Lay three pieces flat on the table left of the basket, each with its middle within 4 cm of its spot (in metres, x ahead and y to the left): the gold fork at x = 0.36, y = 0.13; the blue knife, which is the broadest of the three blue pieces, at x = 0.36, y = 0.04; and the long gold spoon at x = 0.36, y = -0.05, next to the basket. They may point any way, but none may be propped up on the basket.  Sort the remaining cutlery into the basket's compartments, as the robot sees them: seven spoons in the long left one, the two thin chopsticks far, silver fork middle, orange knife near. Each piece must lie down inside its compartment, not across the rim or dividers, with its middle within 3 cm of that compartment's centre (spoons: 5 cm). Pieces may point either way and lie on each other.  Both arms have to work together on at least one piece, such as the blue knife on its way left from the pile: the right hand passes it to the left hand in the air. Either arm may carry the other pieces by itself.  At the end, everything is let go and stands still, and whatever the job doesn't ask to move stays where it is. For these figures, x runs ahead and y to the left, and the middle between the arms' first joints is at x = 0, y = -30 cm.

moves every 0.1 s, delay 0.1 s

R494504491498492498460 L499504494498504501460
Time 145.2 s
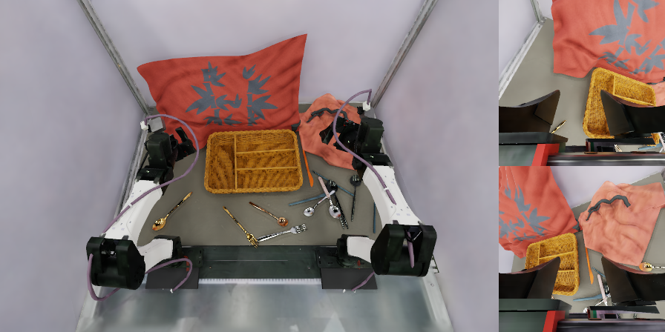C560 R568682390485544589591541495088 L424686386488543590593473525088

R488509481496484497460 L497508488495508501460
R482512472495477495460 L495512483493512502460
R480513467495474494476 L496512479493515502476
R479511464496472493481 L499513478492517503481
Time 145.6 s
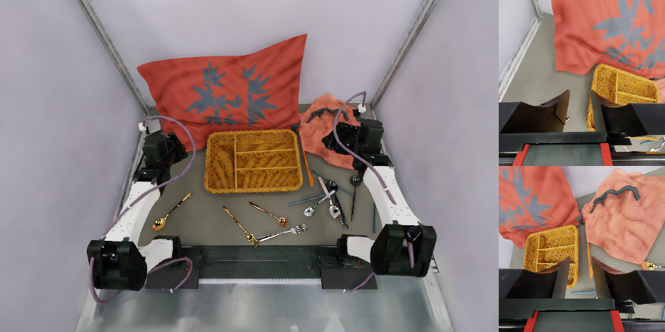C560 R565685386475549584592540505040 L422688383492546588594475522039

R479511463497471493492 L502514477492518503492
R479512463497470492500 L503514477492519504500
R479514462496470492500 L502515477492519504500
R478514461497469492500 L502515476492519504500
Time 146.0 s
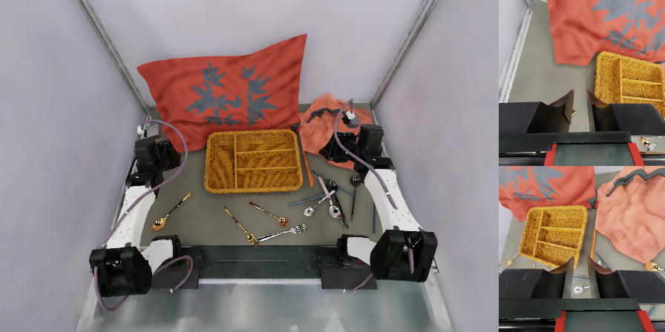C560 R559689376456555571590534529027 L420692377503554584597478510026

R477512461497469492500 L502515477492519504500
R476511461498469492500 L503515476492519504500
R475510460499468492500 L503515476492520504500
R475508460500468492500 L502515475492520504500
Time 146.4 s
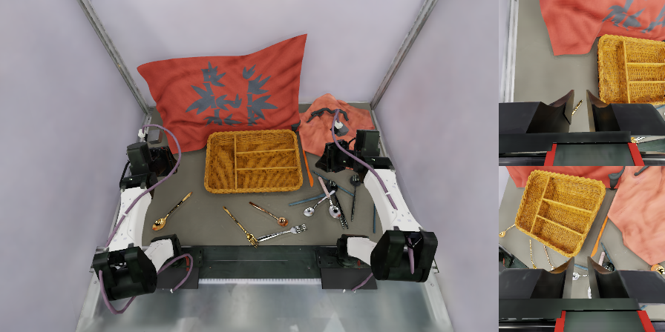C560 R554694367446562557584529546027 L418696372511560579598482500026

R476508461500468493500 L502514475493520504500
R476508461501469493500 L502513475493520504500
R476508461501469493500 L503513476493520504500
R477508461501469493500 L502513476493520505500
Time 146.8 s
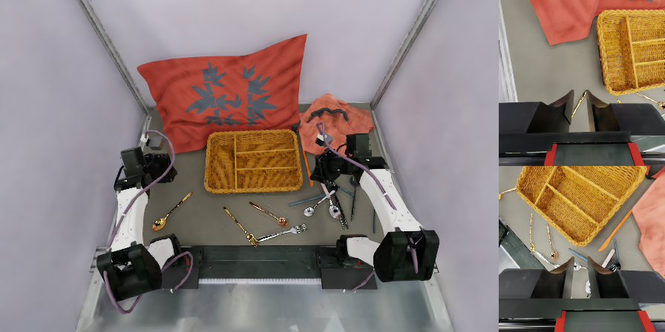C560 R547699357438569538568523570027 L417701364521567571598486485026

R478509460501469493500 L502512477493519505500
R479511459501470493500 L501511477494519505500
R480512459502471492500 L501510477494519505500
R482514459502471492500 L501509477495519505500
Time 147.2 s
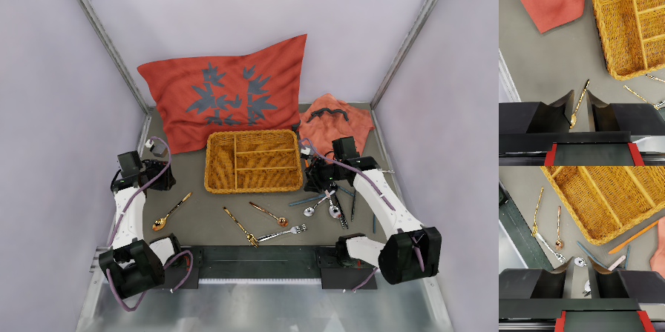C560 R540702347434573520546518587027 L415706358526574563596490472026

R484514460503472491500 L501509478495519504500
R486515462503473491500 L501509478495519504500
R486516462504474490500 L500510477495519504500
R487516463504474490500 L501510477495519505500
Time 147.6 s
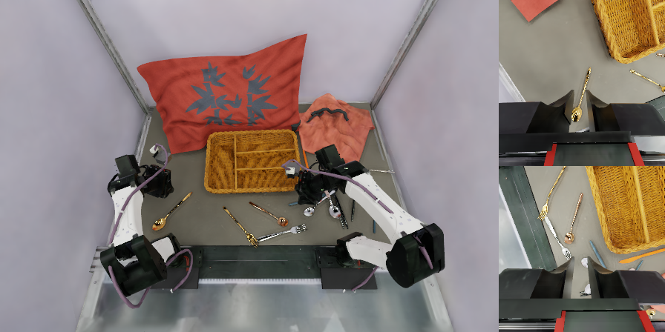C560 R533706336437578503521512597027 L413710351529579554591494459026

R487516464505474491500 L501510476495519505500
R489516467506476492500 L501510477495518504500
R491515471505479493500 L501511477495515504500
R493512478506483495500 L502511479495513503500
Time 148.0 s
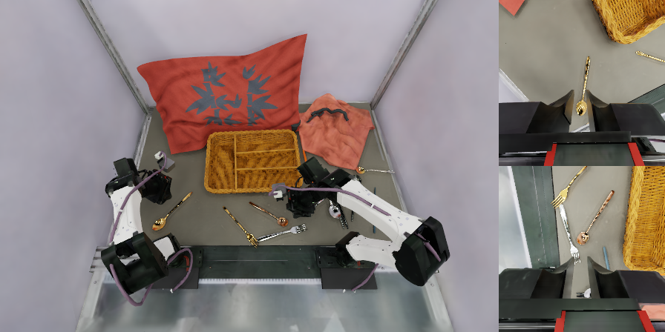C560 R528711326444583492498509600027 L412712347531582548585498448026

R495506489505489497500 L503509483495510501500
R496505492505491498500 L503507484496508501500
R496504493504492498500 L502506486496506501500
R495505491504491498500 L502507486496506501500
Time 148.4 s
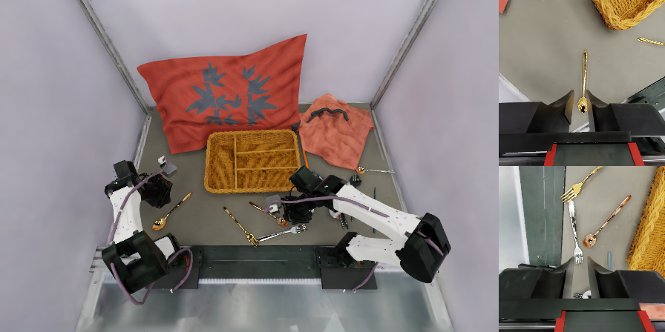C560 R526713321449585488485505599027 L412714344532584543580501440026

R495505490503492499500 L502507486496505501500
R496506491502492499500 L502506486496505500500
R497506492502493499500 L502506486496505500500
R496505492502493498500 L502505487496504500500
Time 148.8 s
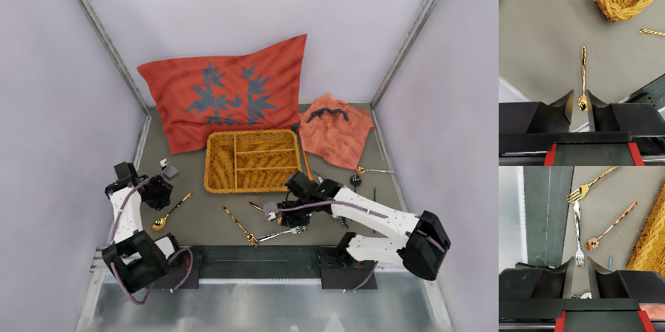C560 R524715318451586487478503598027 L411715342532585541577502437026

R497505493502494498500 L503505487496504500500
R498504495501495498500 L504504489496503499500
R500503497501497499500 L504503490497502499500
R501503498 L505502491497501498500
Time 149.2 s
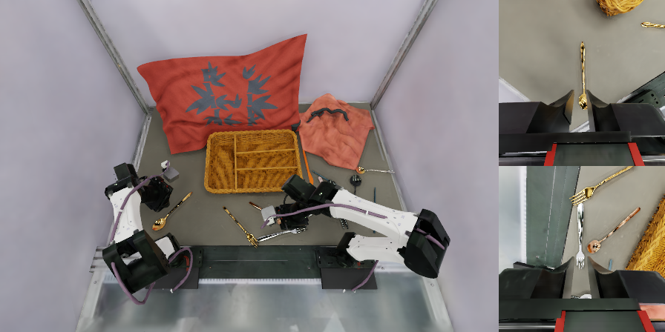C560 R523715317452587486474501597027 L411716341531586540576502435026

R501502498 L505502491497501498500
R501502498 L505502492497501498500
R500501498 L504502493497501498500
R500501498 L503501495
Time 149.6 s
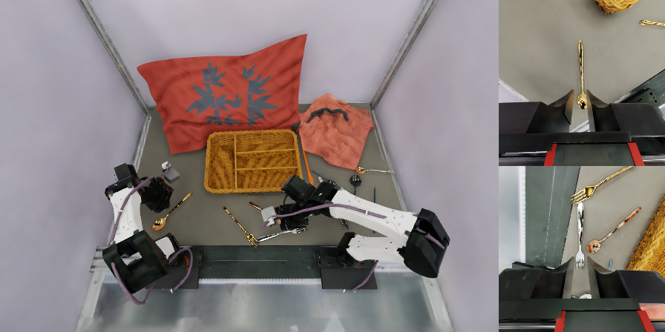C560 R524716317452587486474501596027 L411716340532587538575501434026

L502500497
hold
hold
hold
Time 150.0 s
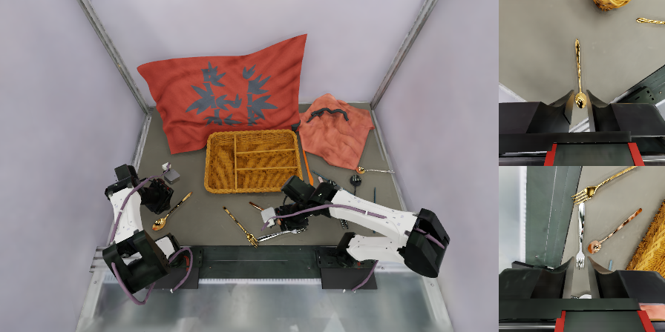C560 R524716317453587486472501596027 L412716339533587536575499434026

hold
R489509497499502500500 L499514503501497500500
R477517494499504500500 L498529503501494500500
R478516494499504500500 L498527504501494500500
R484517499500506501500 L496524508502495501500
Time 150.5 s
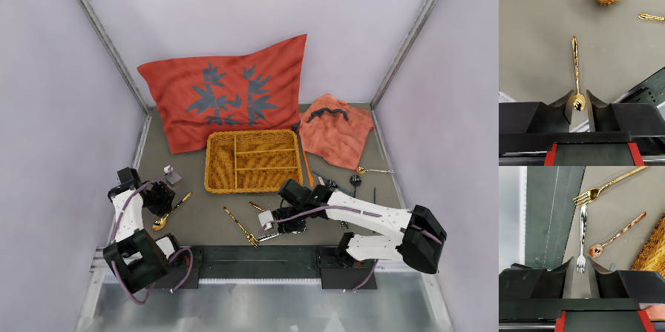C560 R520721314455588483470503595027 L413723336534588534576496435026

R490516505501507503500 L493520513504496502500
R493519506501506502500 L494520511503496502500
R495521505500505502500 L495516508502497501500
R494513505501504502500 L494507510503497502500
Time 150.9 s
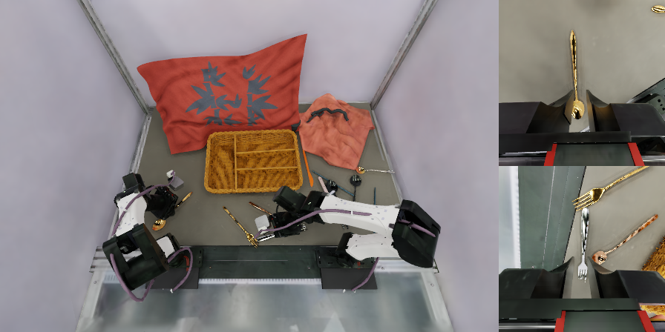C560 R519726314455588485472502596027 L413729337533587535577496436026

R493509505501504503500 L495506510503497502500
R493506505501504503500 L496508507502497501500
R494508504500504502500 L497510505
R497509503500503501500 L497509505
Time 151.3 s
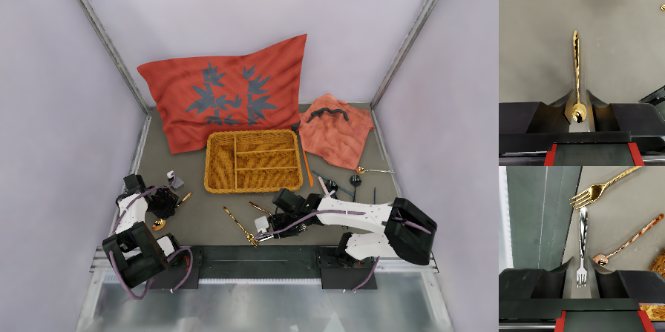C560 R519730314454588486473501596027 L412731338533587537577498436026

R496507503500503501500 L497506506
R496505503500503502500 L497505506
R496504503500503502500 L497504505
R497504503500503501500 L498505504
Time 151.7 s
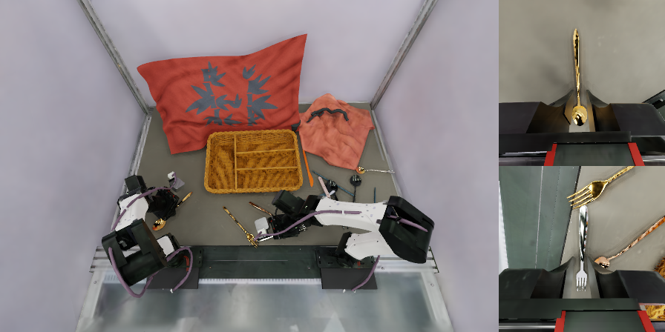C560 R519733314454588486473501596027 L412733338532587537577499436026

R497503503499503501500 L498505504
R497504503499503501500 L498505504
R498504502499503501500 L498506504
R498503502499503501500 L498504504
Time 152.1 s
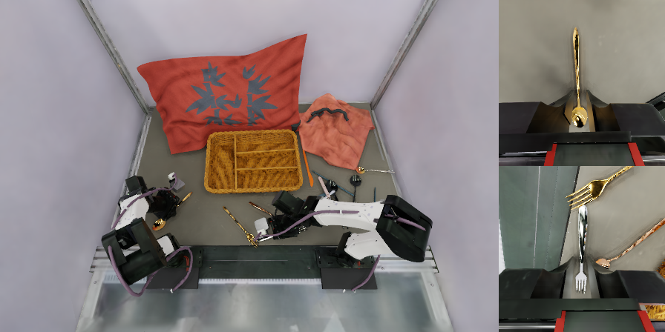C560 R518734314454588486473501596027 L412734338532587537577499436026

R498501502 L498503504
R499501501 L498501504
L498501504
L498501504
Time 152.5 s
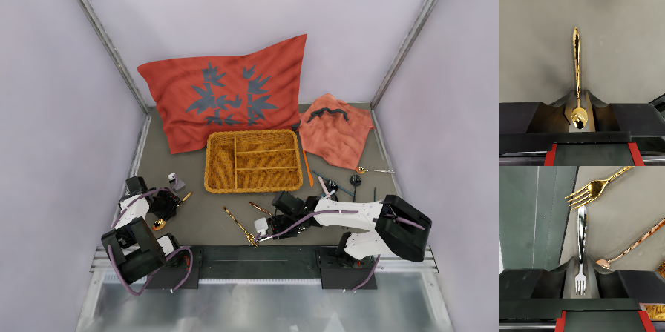C560 R518734315453587487473500596027 L412734338532587538577499436026

L498501504
L498501503
L498501502
hold
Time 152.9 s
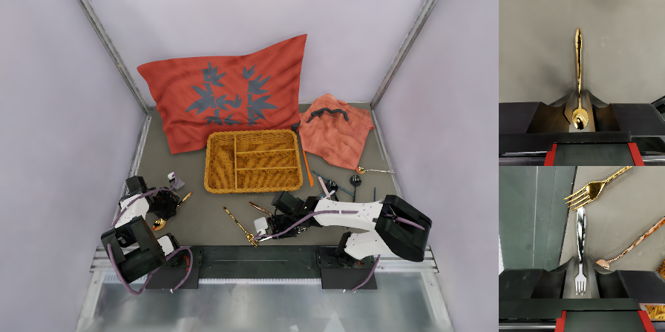C560 R518734315452587487475500597027 L412735339532587539578499438026

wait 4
R501502499 L500501499
R501503499 L501502499
R501504499 L501503499
R501505499 L500504500
R501505499 L500504500
R501505499 L500504500
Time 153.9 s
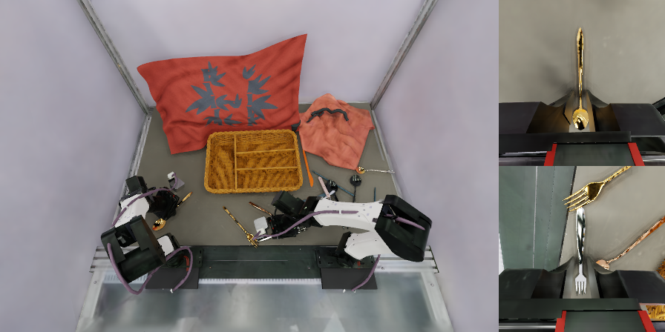C560 R517734315452587487475500597026 L411735339531587539579499438026

R502505499 L500504500
R502505499 L500504500
R502505499 L500504500
R502505499 L500504500
R502505499 L500504500
R502505499 L500504500
R502505499 L500504500
R502505499 L500504500
R502505499 L501504500
R502505499 L501504500
R502505499 L500504500
R502503499 L500502499
R502501499 L500501499
R502501499500499499474 L500501499500501500473
